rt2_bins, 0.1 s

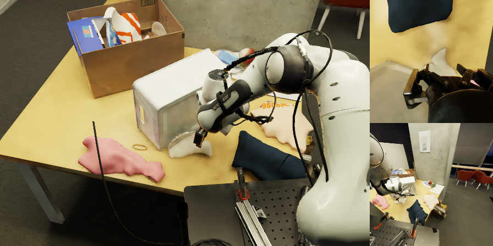R 598 237 80, 3 10 -99, -85 52 2, 88. Camera -291 347 1153, 67 -3 -74, -4 -100 0

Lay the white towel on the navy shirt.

0 128 128 128 128 128 129 1
